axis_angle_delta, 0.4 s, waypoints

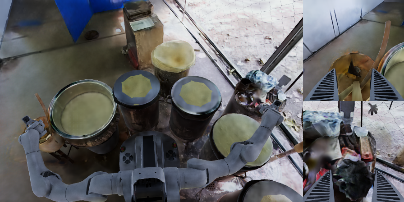R 482 -922 384, 49 -54 -68, -74 -68 0, 104. L 471 822 395, 45 58 -67, 75 -66 -7, 89. Camera -132 -21 1504, 56 -2 -83, -6 -100 -2

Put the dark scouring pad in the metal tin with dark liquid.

right position: 0.2 -0.3 0.0; rotation: -0.53 0.49 0.69 0.2; gripper: 7.4
left position: 0.0 0.0 0.0; gripper: 9.0
